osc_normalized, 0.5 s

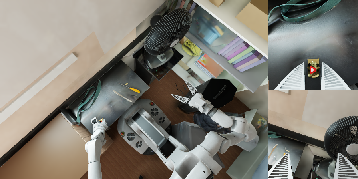R 357 -333 346, 94 0 -33, 10 -95 30, 119. L 608 248 50, 34 -9 -94, -26 -97 0, 40. Camera 415 35 1300, 15 -15 -98, -70 -71 0

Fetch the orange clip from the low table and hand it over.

[0.000, 0.000, 0.000, 0.000, 0.000, 0.000, -0.98, -0.006, 0.004, 0.062, 0.000, 0.004, 0.002, 0.32]
